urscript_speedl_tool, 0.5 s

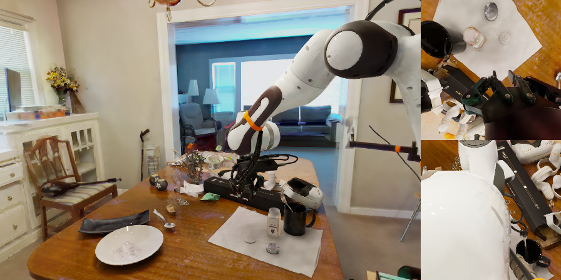R 135 419 894, 1 100 2, -97 1 -25, 39. Camera 535, 0 20 98, 100 1 0

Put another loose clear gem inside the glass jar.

speedl(in_tool([-0.077, 0.067, 0.068, 0.00, -0.01, 0.00]), a=5)
rq_move(144)
